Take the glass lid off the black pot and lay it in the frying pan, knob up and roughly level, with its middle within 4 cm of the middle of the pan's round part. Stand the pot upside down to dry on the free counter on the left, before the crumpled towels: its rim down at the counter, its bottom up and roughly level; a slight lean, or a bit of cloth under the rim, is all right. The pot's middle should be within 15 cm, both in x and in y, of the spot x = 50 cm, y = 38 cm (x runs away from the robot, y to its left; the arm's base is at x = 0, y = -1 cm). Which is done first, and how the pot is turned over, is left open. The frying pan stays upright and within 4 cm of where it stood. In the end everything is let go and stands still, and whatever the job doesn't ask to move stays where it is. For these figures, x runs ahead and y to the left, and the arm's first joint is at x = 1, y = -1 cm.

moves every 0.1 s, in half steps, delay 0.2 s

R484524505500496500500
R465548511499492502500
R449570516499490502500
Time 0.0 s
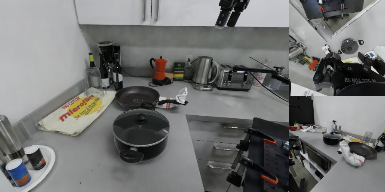C527 R551502358488598518431505428088e666442291

R458560511499490502500
R454564510500488500500
R449564511501488503500
R443572513501486503500
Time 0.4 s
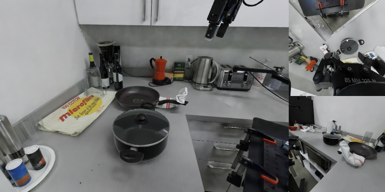C527 R545511360487598517433504426088e661440295

R457556509499488502500
R456558511499488502495
R450562512501486503495
R443570513501484503500
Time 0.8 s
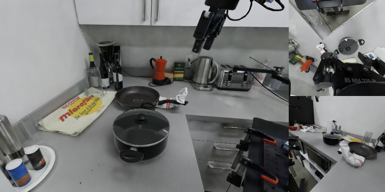C527 R539520362486598516436503423087e654436299

R457556509502488501500
R454560510502488501500
R450562514502486501500
R443570517502484501500
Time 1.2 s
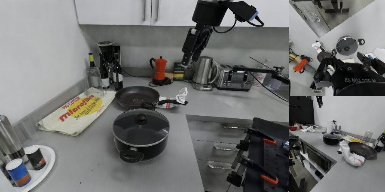C527 R532530363484598515440502420083e647434305

R456554515502488501500
R452558518502488501500
R447558519504486502500
R439564522504484502500
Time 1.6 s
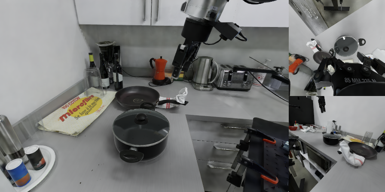C527 R526539365482597514444501417083e638432311

R449550518502488501500
R446554521502488501495
R441558525502488501495
R436566527501486503500
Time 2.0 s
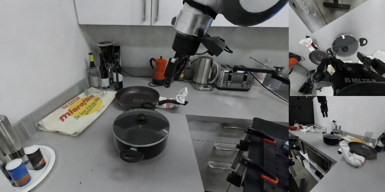C527 R520548366481597513448501415082e629432317

R448552525502488501500
R446556525502488501500
R442560528504486502500
R438562528503486504500
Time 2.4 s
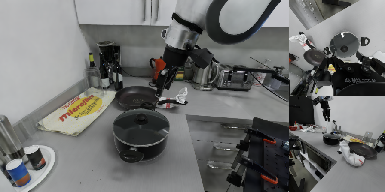C527 R513557368480597512452500412078e619434324

R448552525501488503500
R451548524501490503500
R456540524501490503500
R459534521504490502500
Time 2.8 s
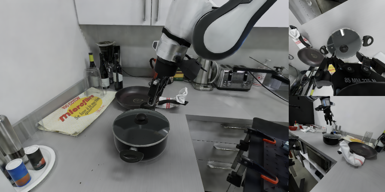C527 R507566370478597510456500410078e610437330

R465530520504492502500
R469524520504494502500
R474518520
R478516520501496503500
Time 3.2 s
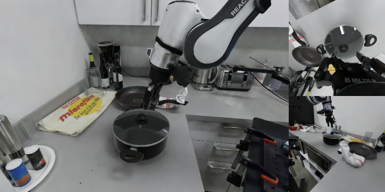C527 R503571371478597510459500409078e605440335

R479514518
R480512516
R480512516504494502500
R484508517504494502500
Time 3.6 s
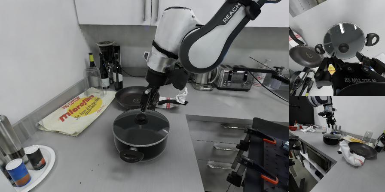C527 R500574372477597509459499409078e602442337

R487504516504494502500
R492500516
R492498514
R494496515
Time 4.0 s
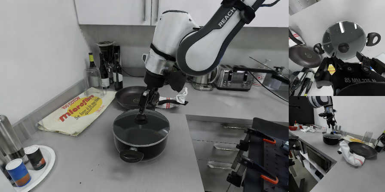C527 R499575372477597509460499408078e600443338

R494496515
R496498512
R498500508
R498500504
